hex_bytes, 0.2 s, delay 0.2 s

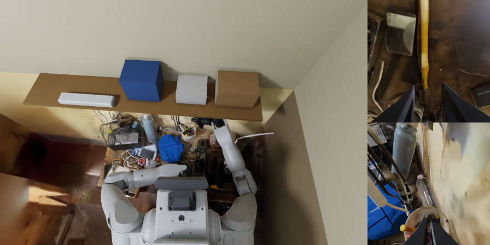R 41 1158 606, -78 53 33, 39 0 92, 4. L -23 1416 269, 0 100 0, -94 0 -33, 31. Camera 1477, -2 89 45, 100 2 0

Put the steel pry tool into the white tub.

67080A91A8008027D9FFF7E17C38DE7F57DD819A75
